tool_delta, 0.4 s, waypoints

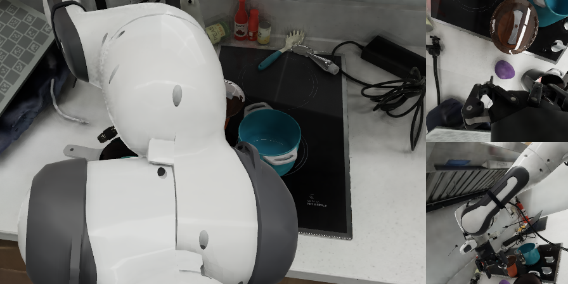R -117 666 678, 0 100 -1, 17 -2 -98, 85. Camera 758, 0 76 65, 100 1 0

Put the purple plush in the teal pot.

R501495552502499501499
